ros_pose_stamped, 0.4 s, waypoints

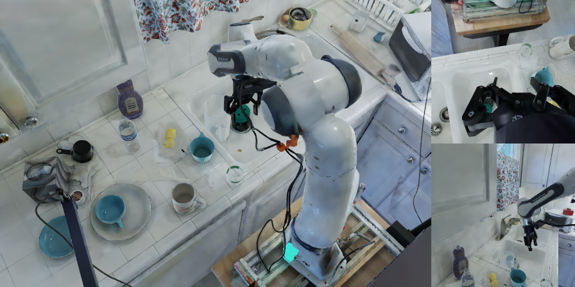R 445 -99 372, -38 17 -91, 23 97 9, 88. Camera -115 473 1461, 42 -33 -85, -61 -79 0
pose: {position: {x: 0.4453, y: -0.0995, z: 0.3720}, orientation: {x: -0.104, y: -0.972, z: -0.066, w: 0.203}}
gripper: {position: 0.0875}

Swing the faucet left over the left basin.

pose: {position: {x: 0.5022, y: -0.2601, z: 0.4014}, orientation: {x: -0.016, y: -0.999, z: -0.052, w: -0.001}}
gripper: {position: 0.0876}
